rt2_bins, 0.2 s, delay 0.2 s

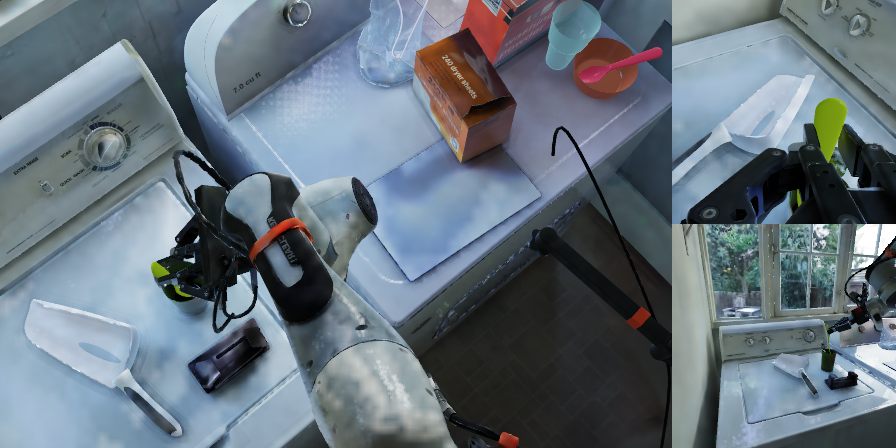R 624 -43 212, 49 69 -53, 83 -56 3, 19. Camera 216 -5 1295, 25 -24 -94, -68 -73 0

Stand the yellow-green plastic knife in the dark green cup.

0 128 128 125 128 128 128 254
